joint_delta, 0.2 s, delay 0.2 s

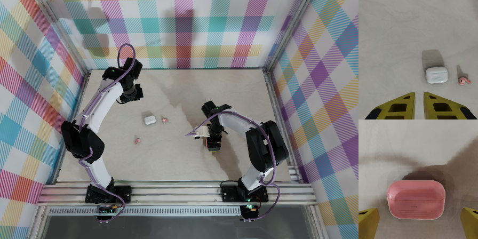R joints 26 97 60 -55 -4 -61, 245 -175 39, -5 4 -100, 100 -4 -5, 76. L joints -21 104 106 -73 -12 -31, 392 197 207, 35 9 -93, 22 -98 -1, 7. Camera -150 -24 942, 50 1 -87, 0 -100 -1

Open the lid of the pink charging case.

R299504475468213253501 L500500500502500501499
